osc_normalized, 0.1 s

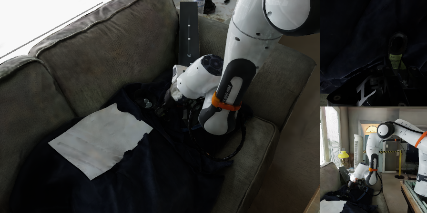R 642 -46 103, 49 9 -87, -8 100 5, 18. Camera 213 398 818, 46 -48 -74, -72 -69 0

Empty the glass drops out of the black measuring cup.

[0.000, 0.000, 0.014, 0.000, 0.000, 0.000, 1.00]
